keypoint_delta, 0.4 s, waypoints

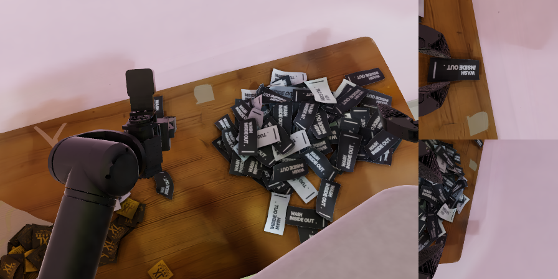R 322 651 325, -41 60 69, 85 -1 52, 92. L -120 862 357, -4 83 56, 100 0 6, 38. Camera 890, 0 94 34, 100 0 0

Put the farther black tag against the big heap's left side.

L544499452502499495534500507
